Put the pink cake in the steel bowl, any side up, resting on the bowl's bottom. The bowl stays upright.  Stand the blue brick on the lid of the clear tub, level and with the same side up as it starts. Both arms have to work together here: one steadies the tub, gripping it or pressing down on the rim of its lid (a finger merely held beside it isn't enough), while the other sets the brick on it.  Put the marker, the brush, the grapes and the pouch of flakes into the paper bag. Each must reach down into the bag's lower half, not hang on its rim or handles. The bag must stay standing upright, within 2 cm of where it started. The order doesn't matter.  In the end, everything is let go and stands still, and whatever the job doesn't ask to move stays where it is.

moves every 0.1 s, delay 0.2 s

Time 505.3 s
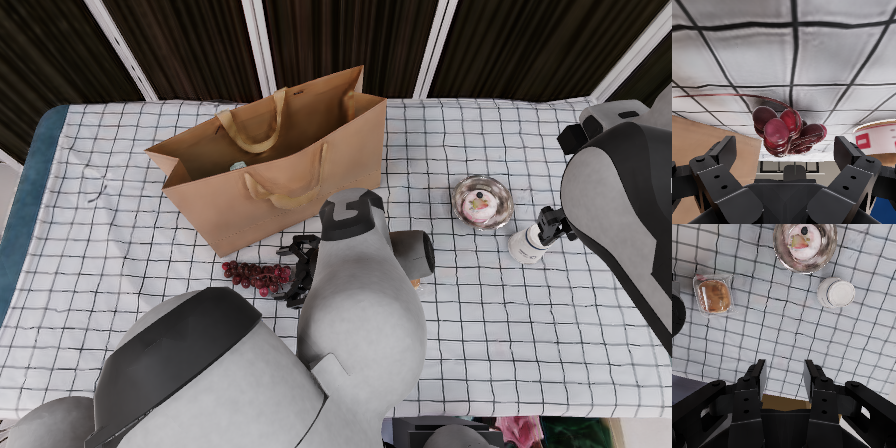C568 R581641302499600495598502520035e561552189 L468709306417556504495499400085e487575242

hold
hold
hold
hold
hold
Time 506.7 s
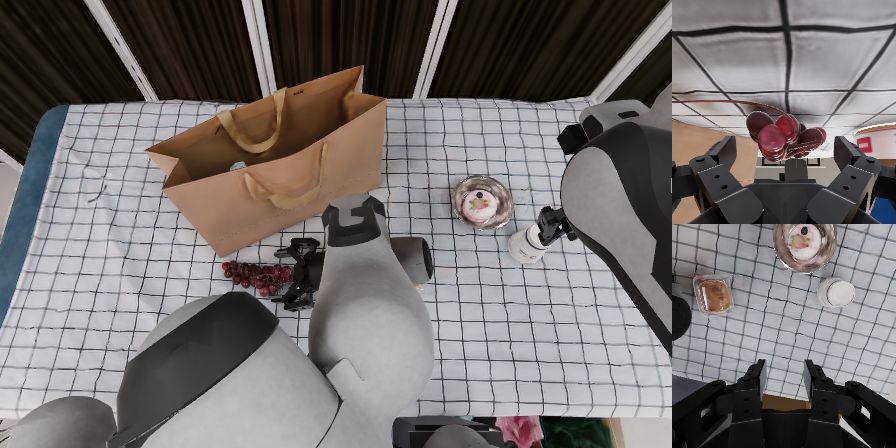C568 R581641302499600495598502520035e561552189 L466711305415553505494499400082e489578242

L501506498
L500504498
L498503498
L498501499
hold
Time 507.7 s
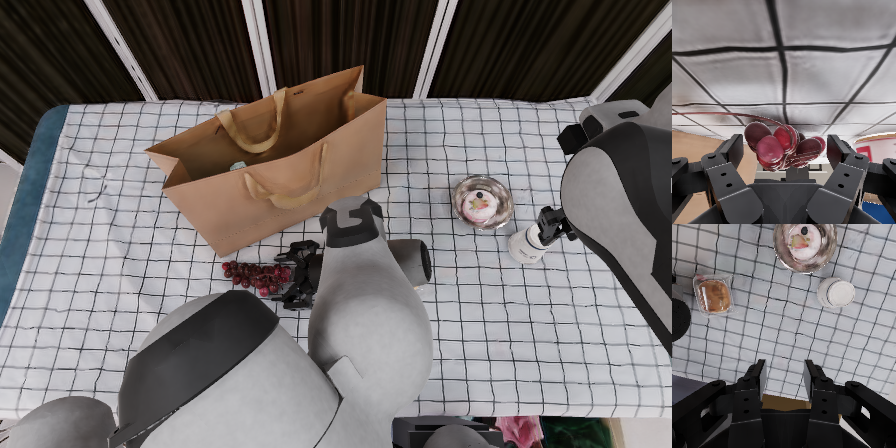C568 R581641302499600495598502520035e561552189 L467713305417555505493500400071e489578242

L501498499500500500460
L500499499500500500460
L500499499500500500460
L500499499500500500460
hold
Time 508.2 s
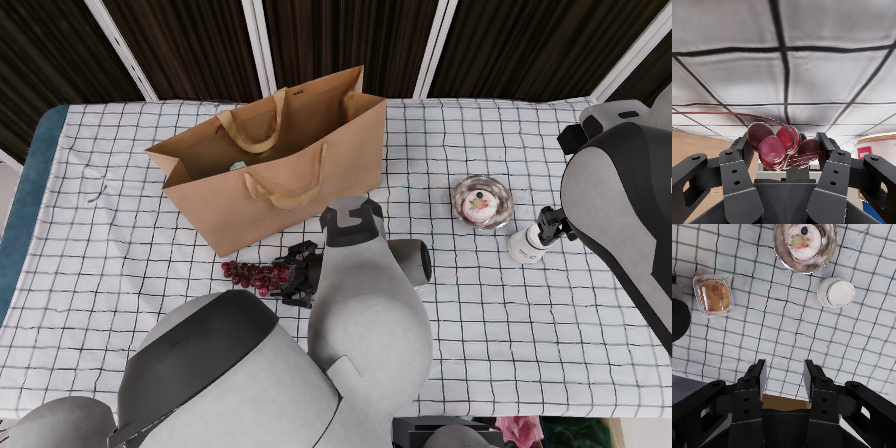C568 R581641302499600495598502520035e561552189 L467713305417555506493500400054e488577242

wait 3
L500488499
L500478499
L503455499498500498490
L505435498495500497490
L512421496490501492490
L518415494484503488490
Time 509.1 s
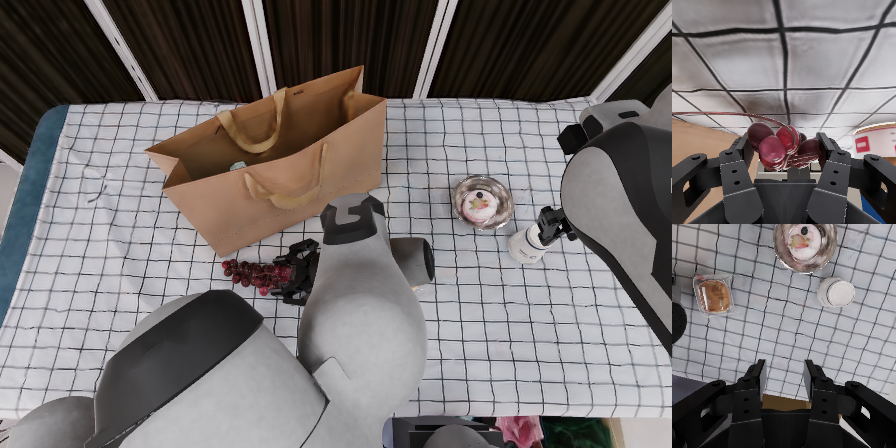C568 R581641302499600495598502520035e561552189 L468708305418556506493500400054e485574241

L521415493481505484490
L522417492479507482490
L521421493478508481490
L521424494478508480490
L522427496478509479490
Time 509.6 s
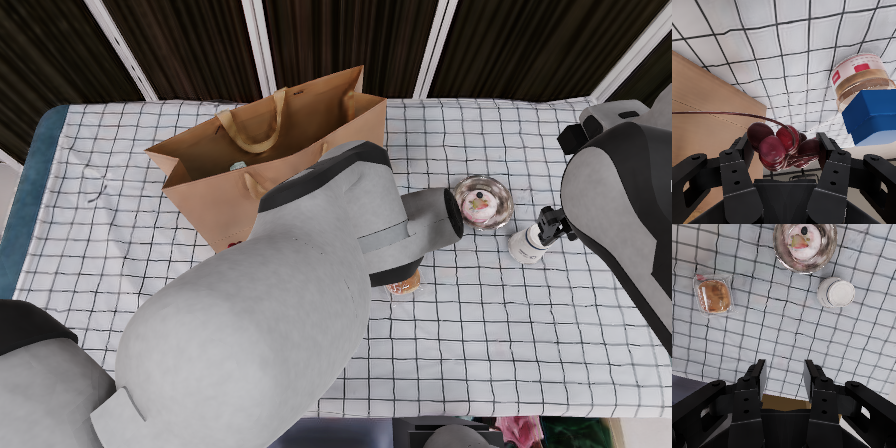C568 R581641302499600495598502520035e561552189 L477676306429570501485485402054e461556236

L523429498479511479490
L522431501480512479490
L521434503481513479490
L517437507482514478490
L514440511483515478490
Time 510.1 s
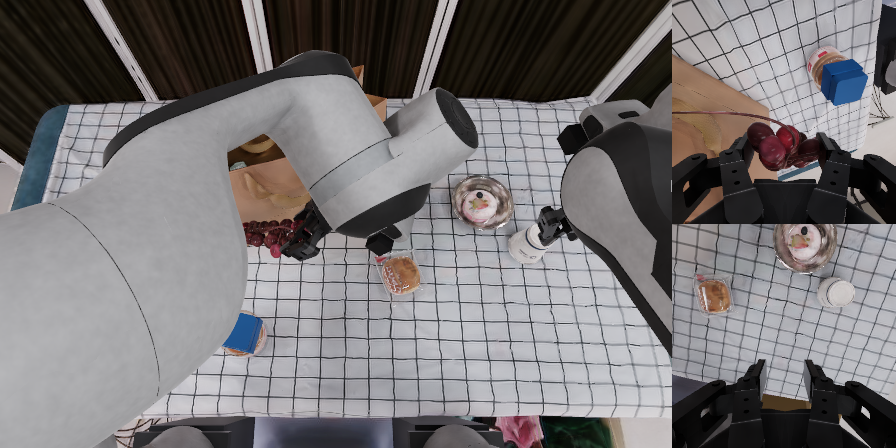C568 R581641302499600495598502520035e561552189 L484650308449585493467473410054e442549232

L509444516484516478490
L506447520485517478490
L502452525486517478490
L499455528487518478490
L496462532489518479490
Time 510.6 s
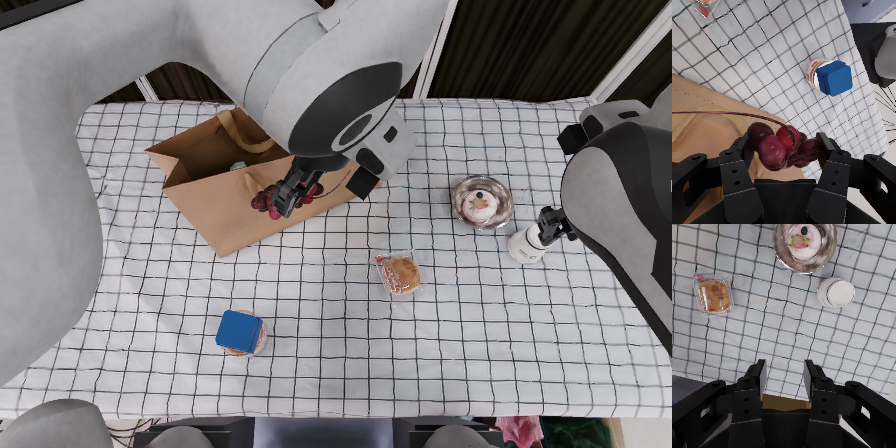C568 R581641302499600495598502520035e561552189 L485631315469594489446473420054e432548230

L494468535490518480490
L497477528492515484490
L496484531494515485490
L496489535495515485490
L496493536495514486490
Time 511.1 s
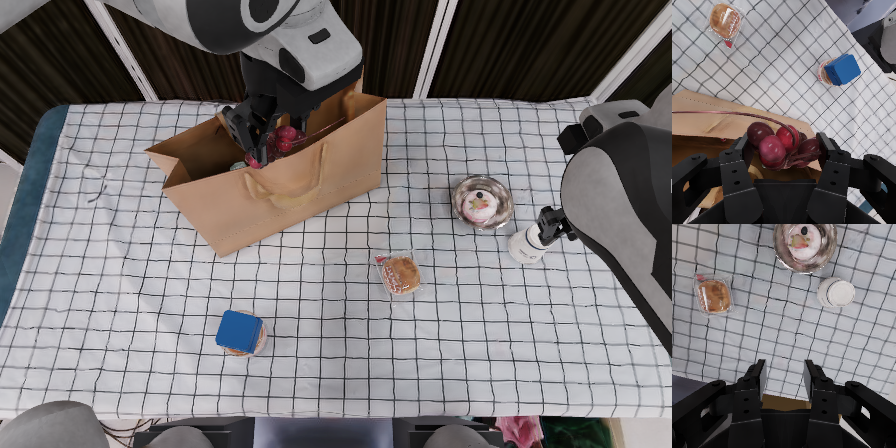C568 R581641302499600495598502520035e561552189 L480617327492599485427485434054e430548231

L495496537497512487490
L497499535498511489490
L500501532499510491490
L502501529499509492490
L504501526499508493490
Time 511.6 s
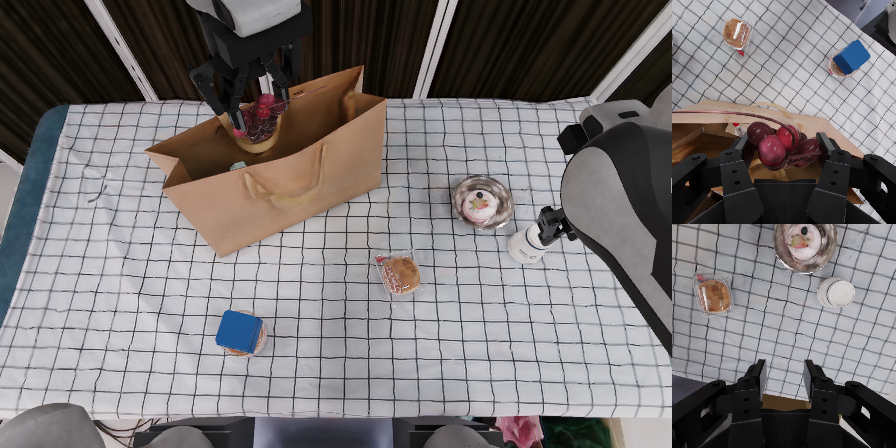C568 R581641302499600495598502520035e561552189 L475615336504599483418494442054e432549234

L505501523500507494490
L506501520500507495490
L506501518500506495490
L506501518500506495490
L505501518500505495490
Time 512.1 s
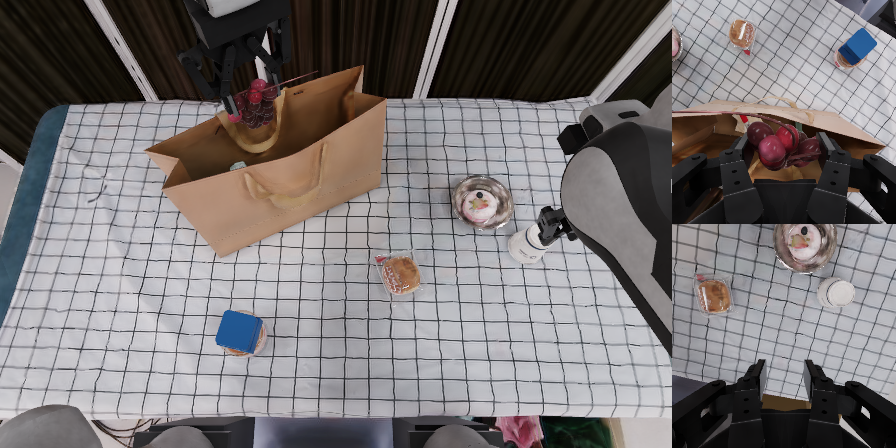C568 R581641302499600495598502520035e561552189 L472615342510598483415499447054e435549237

L505501517500505496490
L507501515500505497490
L508501512500504497490
L510501510500504498490
L510500509499504498490
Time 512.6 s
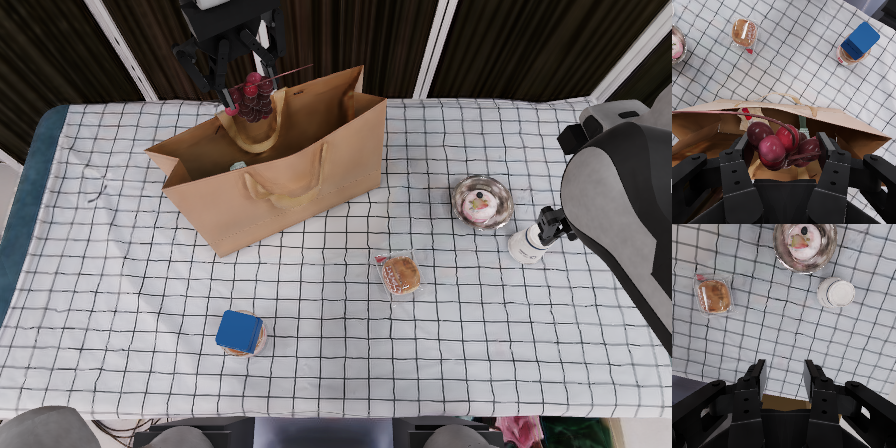C568 R581641302499600495598502520035e561552189 L471615345512598483414502449054e437550239

L509500509500504498490
L509500509499503498490
L507501507499503498490
L505501505
L502501501
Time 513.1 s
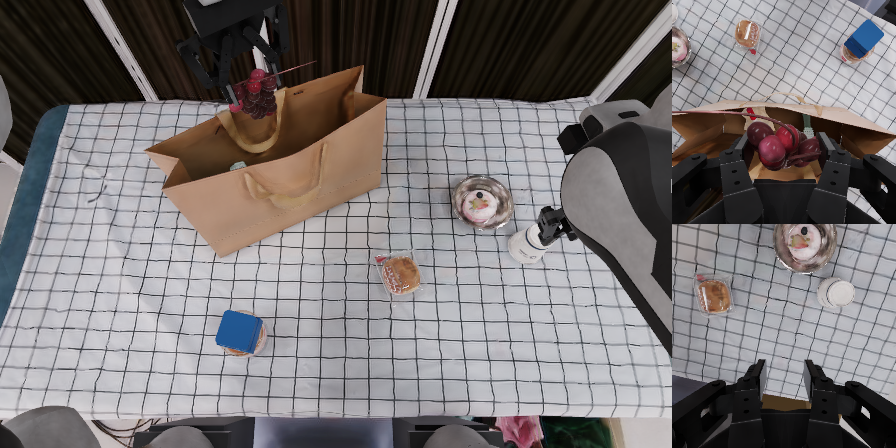C568 R581641302499600495598502520035e561552189 L473615347514598484413504450054e438550240

hold
L499498497
L499498497
L499498498
L500499498
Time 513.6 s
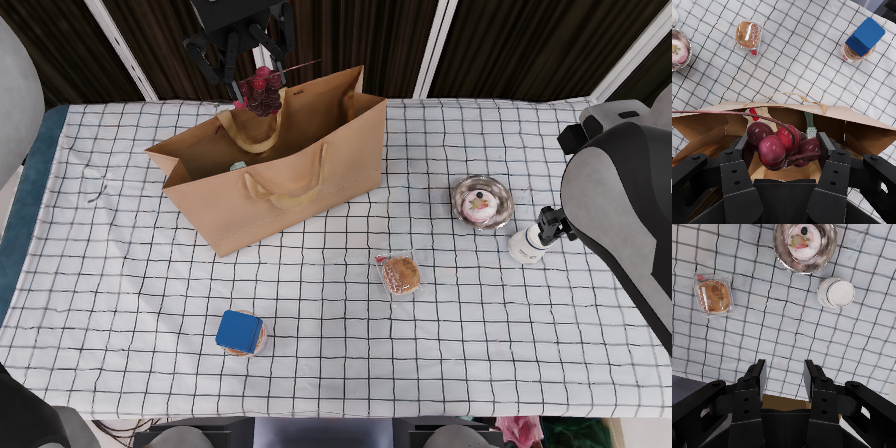C568 R581641302499600495598502520035e561552189 L474616348513598482412503452054e441551242

L500500498
L500500498
L500500498
L500500498
L500500498
L500500498
L500500498
L500500498
L500501498
L500501498
L501501498
hold
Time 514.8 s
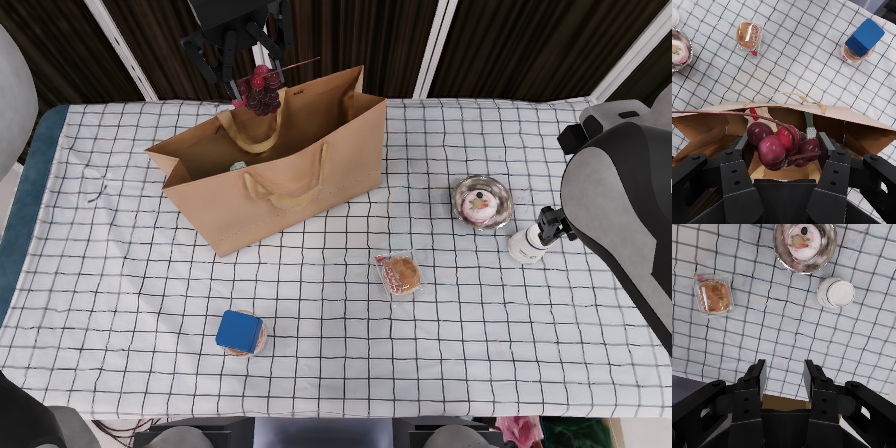C568 R581641302499600495598502520035e561552189 L473615348514597482413503452053e440551242

hold
hold
hold
hold
hold
hold
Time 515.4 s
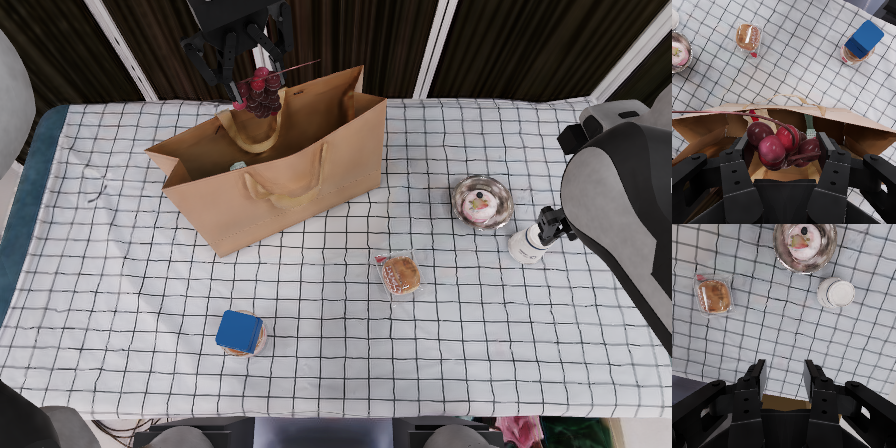C568 R581641302499600495598502520035e561552189 L473616347514597482412503452053e440551242

hold
L497510502
L494520504
L494534505501501500490
L494545506
L495546506
L496549505
L497550506
L498548507
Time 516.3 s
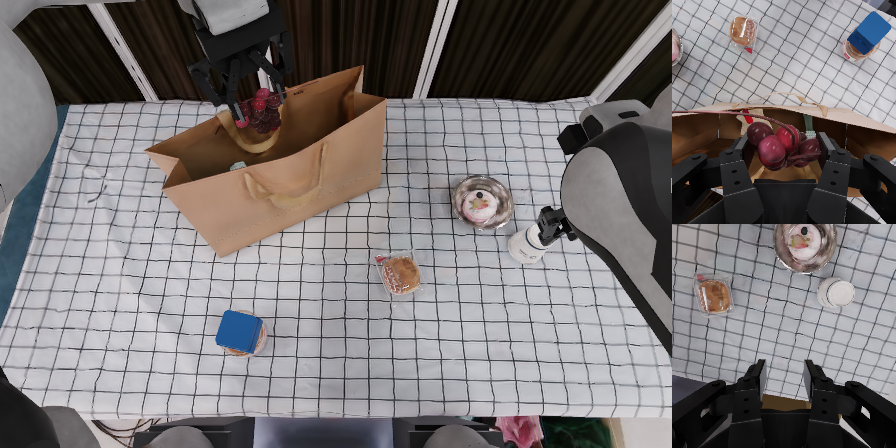C568 R581641302499600495598502520035e561552189 L472629346514597481413503452053e440551242

L499550508
L499552509
L499549509
L498551509
L498552509
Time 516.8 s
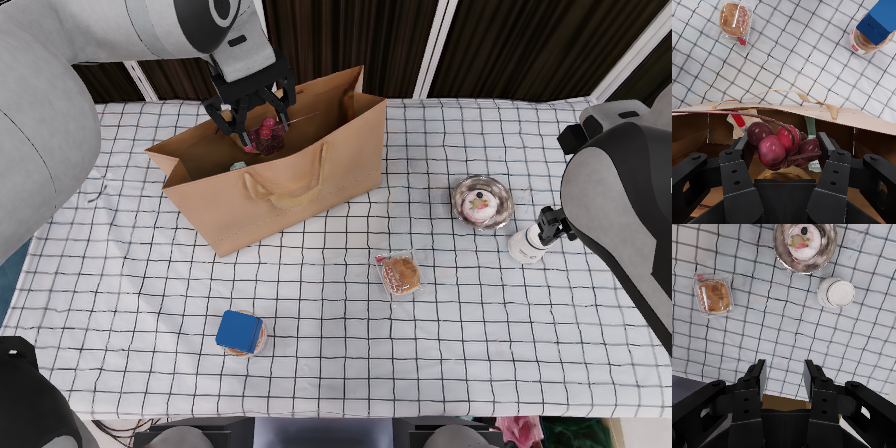C568 R581641302499600495598502520035e561552189 L472644346514597481412503452053e442552243

L498549509
L497551510
L497552510
L497549510
L497548510
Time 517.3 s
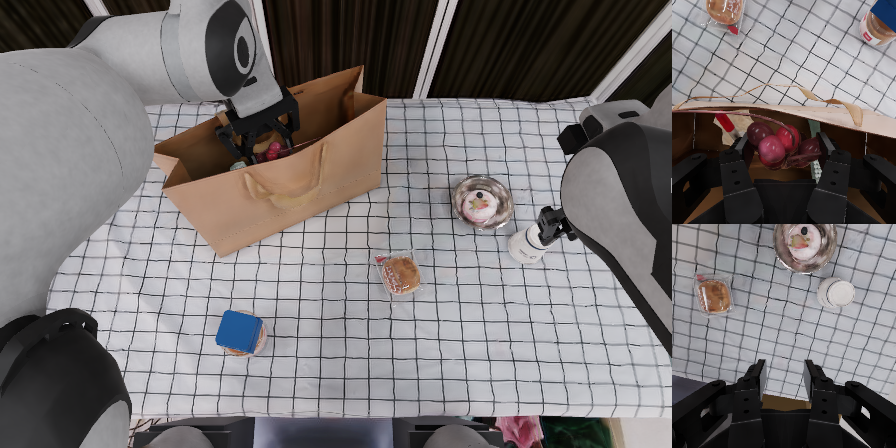C568 R581641302499600495598502520035e561552189 L472662346514597481413503452053e447555248

L497544510
L498539510
L497531510
L497526510
L497522510
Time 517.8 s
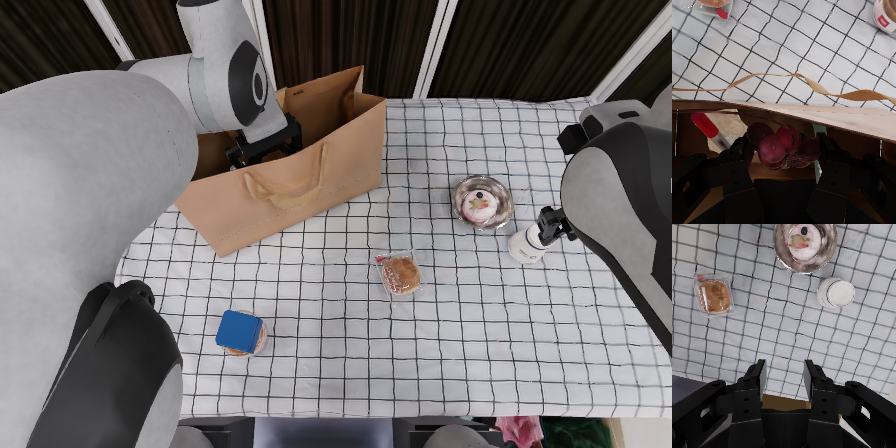C568 R581641302499600495598502520035e561552189 L472676346514597481413503452053e452558252

L497520510
L497519509
L497518509
L497517509
L497517509
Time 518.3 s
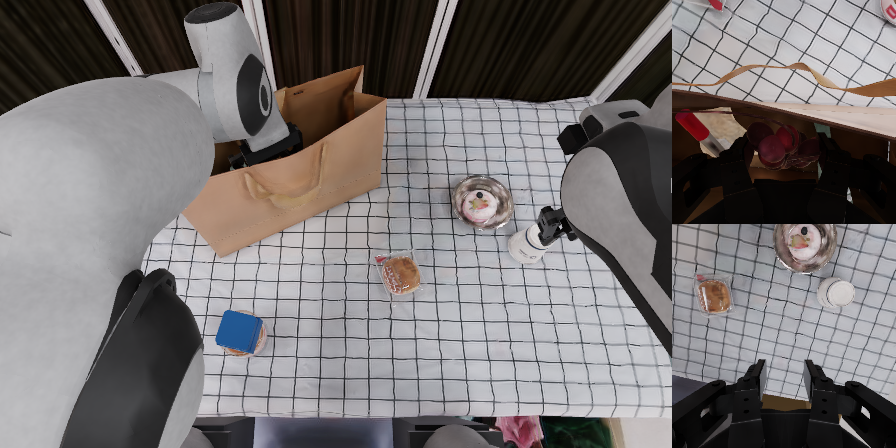C568 R581641302499600495598502520035e561552189 L472681346514597481413503452053e454560255

L497516509
L497514509502501500526
L497511509502501500526
L497509509502501500526
L497508508501502499520
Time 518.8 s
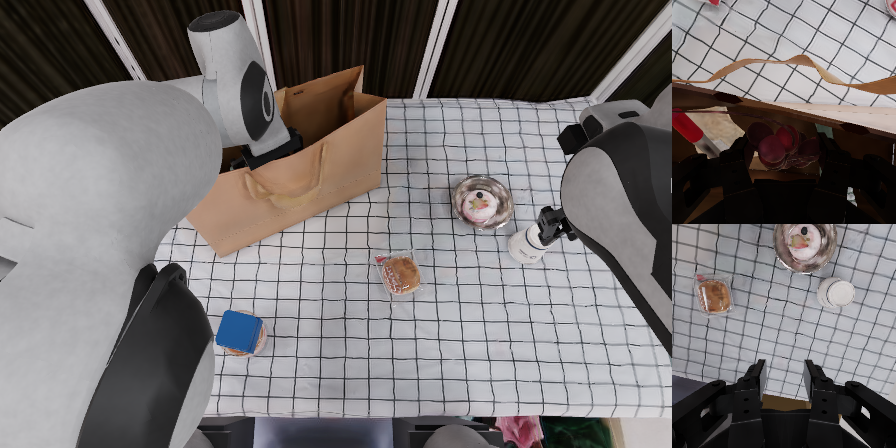C568 R581641302499600495598502520035e561552189 L472684346514597481413503451060e454561256

L497508508501502499511
L497507508
L499505507
L501503506
L502500504
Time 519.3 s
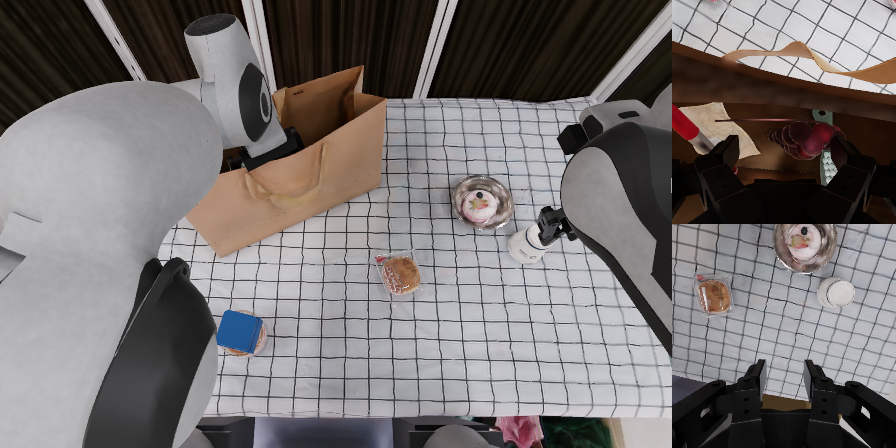C568 R581641302499600495598502520035e561552189 L471685347515597482412504452080e455562257

L502499503
L501498501
hold
hold
L499499498
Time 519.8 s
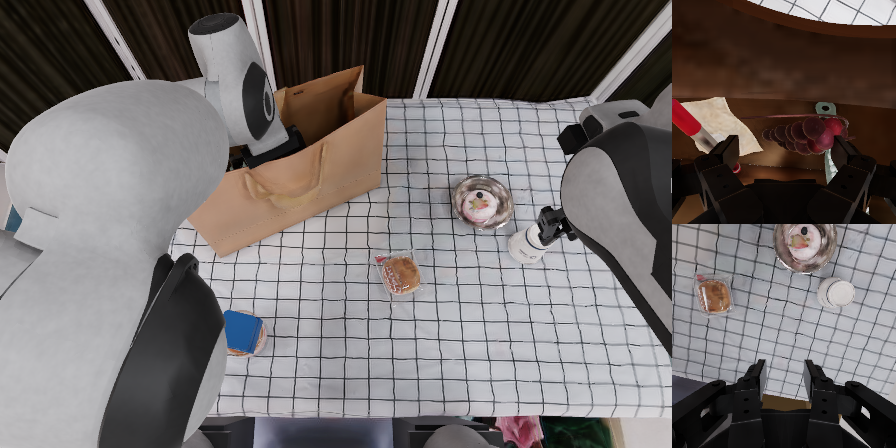C568 R581641302499600495598502520035e561552189 L472686349514597482412504453080e456563258

L499499498
L500499498
L500499498
L500499498
L500499498
L500499498
L500499498
L500499498
L500499498
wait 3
L500488499
L500478499
L500455499
L498435499
